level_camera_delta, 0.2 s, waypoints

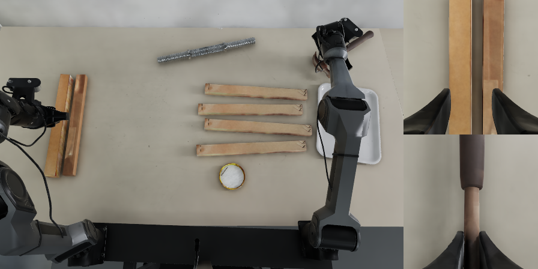R 451 821 583, 44 86 26, 56 -3 -83, 13. L -434 733 317, -5 94 32, 100 4 3, 39. Camera 851, 0 94 34, 100 0 0

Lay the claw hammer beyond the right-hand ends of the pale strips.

R503511500500500501487 L500500500500500500499
